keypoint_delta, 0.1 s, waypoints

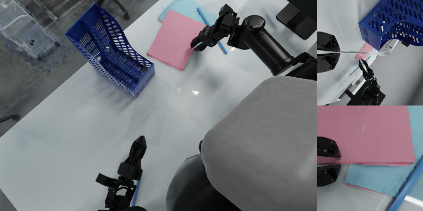R 188 846 507, -32 93 15, 85 36 -39, 14. L -69 757 29, 31 14 94, 80 -58 -18, 1. Camera 860, 0 98 22, 100 0 0

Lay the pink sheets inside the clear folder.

R501503497506502499498498503 L501500499495504502502498500
